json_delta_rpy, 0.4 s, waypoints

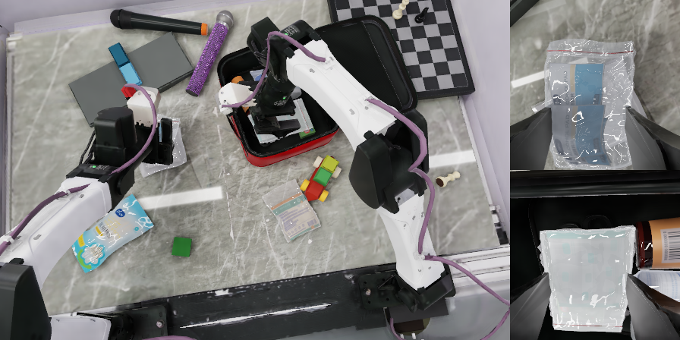R 402 -78 54, -23 35 -91, 97 19 -17, 77. L 400 194 40, 62 -21 -75, -31 -95 1, 70. Camera 146 -5 767, 20 -2 -98, -14 -99 -1

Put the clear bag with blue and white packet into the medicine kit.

{"right": {"position": {"x": -4.3, "y": 3.4, "z": -10.1}, "rotation": {"roll": 1.7, "pitch": 0.7, "yaw": 1.0}, "grip": 0.85}, "left": {"position": {"x": 6.0, "y": -2.4, "z": 40.1}, "rotation": {"roll": -0.5, "pitch": -2.1, "yaw": 0.0}, "grip": 0.76}}
